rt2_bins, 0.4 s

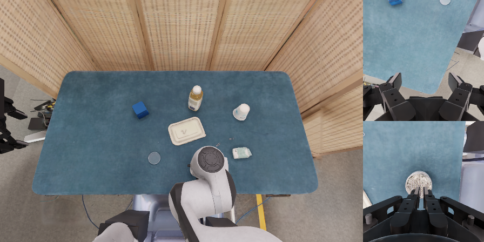R 314 -78 91, -1 1 -100, -100 -5 1, 7. L 355 429 429, 0 1 -100, -91 -41 -1, 76. Camera 254 -7 852, 35 2 -94, 8 -100 0

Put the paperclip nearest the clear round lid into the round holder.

0 127 128 118 127 127 129 255 128 128 128 128 128 128 27
